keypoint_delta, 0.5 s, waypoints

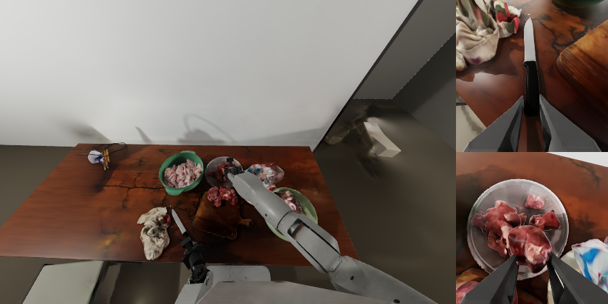R 15 845 507, -11 84 54, 97 -2 23, 44. L -200 907 100, -44 68 59, 80 0 60, 26. Base. Camera 922, 0 77 63, 100 1 0

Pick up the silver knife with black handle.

R498527501507504494496505491 L500500500496500497505500504 B500500500
